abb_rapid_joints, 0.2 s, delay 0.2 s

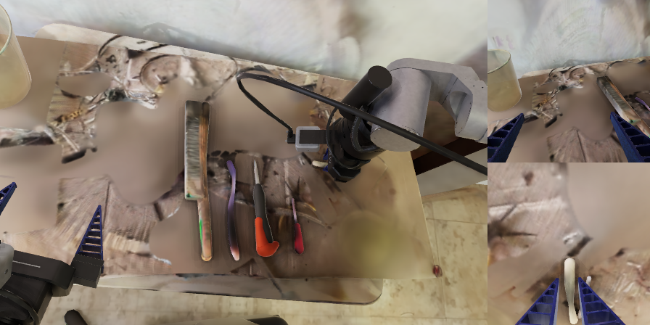R joints -74 -47 85 -94 -72 69 -104, 354 -163 20, 0 0 -100, 99 -15 0, 24. L joints 66 47 11 -136 9 -16 62, 241 314 203, 92 -27 -28, -29 -96 -2, 103. Camera 137 198 694, 30 -25 -92, -7 -97 24
T_ROB_R: MoveAbsJ [-73.9,-47.5,84.9,-93.7,-72.5,69.2,-103.7], vmax, fine, tool0;
T_ROB_R: g_MoveTo 23.6;
T_ROB_L: MoveAbsJ [65.6,47.2,11.0,-136.1,8.6,-16.1,61.7], vmax, fine, tool0;
T_ROB_L: g_MoveTo 103.4;

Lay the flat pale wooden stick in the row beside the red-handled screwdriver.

T_ROB_R: MoveAbsJ [-73.3,-46.9,85.2,-92.9,-71.9,68.6,-103.9], vmax, fine, tool0;
T_ROB_R: g_MoveTo 0.0;
